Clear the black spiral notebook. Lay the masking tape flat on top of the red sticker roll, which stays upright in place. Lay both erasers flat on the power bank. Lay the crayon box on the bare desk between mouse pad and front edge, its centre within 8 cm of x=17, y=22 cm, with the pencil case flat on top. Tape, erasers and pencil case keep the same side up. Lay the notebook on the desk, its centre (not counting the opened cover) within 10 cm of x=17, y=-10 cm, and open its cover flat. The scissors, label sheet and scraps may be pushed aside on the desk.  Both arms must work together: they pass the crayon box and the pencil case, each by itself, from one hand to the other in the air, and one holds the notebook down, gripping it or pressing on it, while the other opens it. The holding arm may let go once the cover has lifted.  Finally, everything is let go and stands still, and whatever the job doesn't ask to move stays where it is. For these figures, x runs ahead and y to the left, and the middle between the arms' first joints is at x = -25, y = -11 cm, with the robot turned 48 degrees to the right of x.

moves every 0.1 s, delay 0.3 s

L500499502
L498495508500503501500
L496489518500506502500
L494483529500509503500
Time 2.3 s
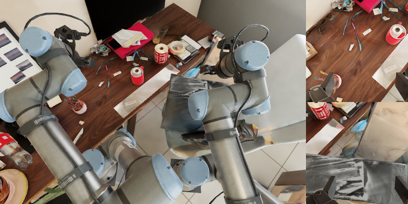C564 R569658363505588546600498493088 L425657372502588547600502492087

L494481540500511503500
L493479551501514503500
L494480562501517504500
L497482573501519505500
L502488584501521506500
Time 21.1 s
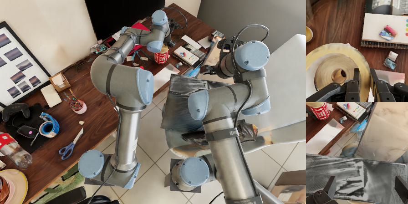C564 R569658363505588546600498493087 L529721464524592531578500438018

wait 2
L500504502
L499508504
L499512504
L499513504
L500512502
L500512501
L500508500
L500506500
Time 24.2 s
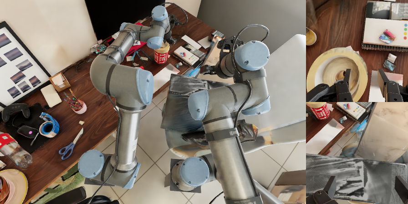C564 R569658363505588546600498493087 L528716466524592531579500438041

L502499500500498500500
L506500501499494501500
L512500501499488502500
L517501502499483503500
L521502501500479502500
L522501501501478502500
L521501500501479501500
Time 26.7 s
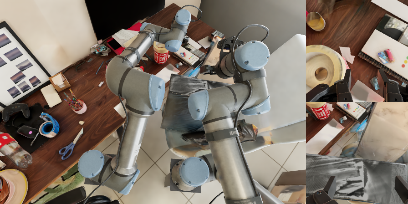C564 R569658363505588546600498493087 L542717466503592540598505482041

L534537503509478497500
L528530501508482498500
L519519500506488498500
L509508500503495499500
L503501500
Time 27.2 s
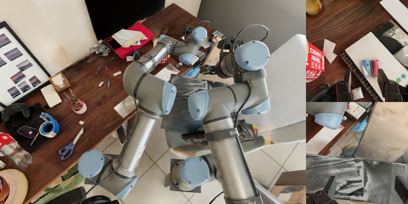C564 R569658363505588546600498493087 L557735468490587549598502517041

hold
hold
hold
L499504503500501500507
L499508504500502500507
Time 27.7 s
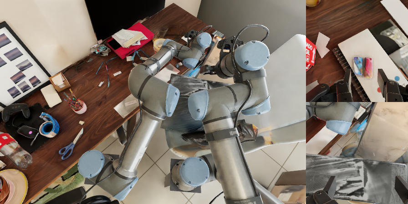C564 R569658363505588546600498493087 L561738468487585551597500525041

L499512506500502500507
L499512506
L498512507
L498510508
L499510507
L499510507
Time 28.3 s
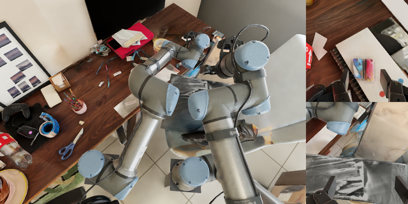C564 R569658363505588546600498493087 L560743470488585551597500523049

L499507505
L499506505
L499506504
L499507505
L499504503
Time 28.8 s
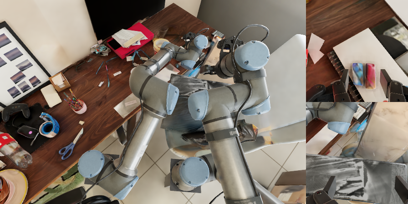C564 R569658363505588546600498493087 L560747473488585551597500523049

L500501502
hold
L500499501500500500460
L500499501500500500460
L500499501500500500460
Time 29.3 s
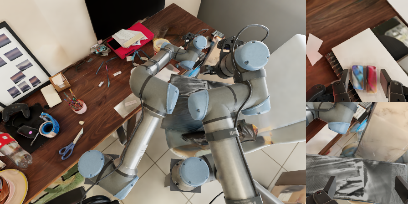C564 R569658363505588546600498493087 L559749474488585551597500523049

L500500500500500500467
L500500500500500500471
L500500500500500500471
L500496500500500500471
L500492500
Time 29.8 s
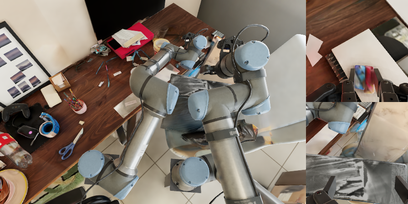C564 R569658363505588546600498493087 L559749474488585551597500523029

L500488500
L501484501
L501484501
L501484500
L500488500
L500492500
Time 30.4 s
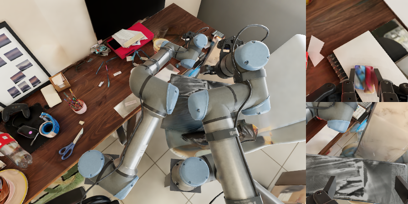C564 R569658363505588546600498493087 L559746474488585551597500523029

L501496500
L501496500
L501496500
L500496500
L500497500
L500498500
hold
